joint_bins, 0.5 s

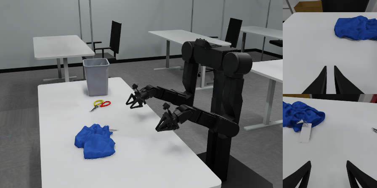R joints -4 2 1 -111 -1 -2 52, 574 -210 94, 89 -1 -46, -1 -100 2, 63. L joints 8 -3 -2 109 3 0 -51, 598 196 117, 91 -5 -41, -6 -100 -1, 12. Torso joints 100. Base. Camera 1263 1338 788, -42 -84 -34, -90 45 0

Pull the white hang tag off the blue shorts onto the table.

104 116 141 145 141 114 158 164 165 139 113 97 121 126 104 0 128 128 128 128
